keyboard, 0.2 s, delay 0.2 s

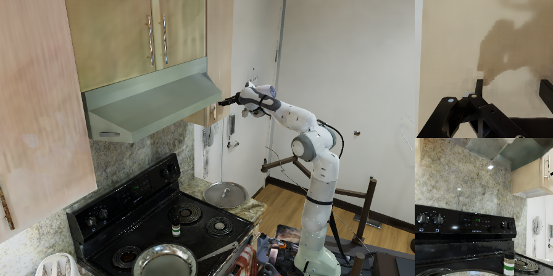R 92 636 1836, -74 36 57, -61 1 -80, 69. Camera 1340, 0 43 90, 100 0 0

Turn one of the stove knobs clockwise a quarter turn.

> a26 f40 s28 q4 l2
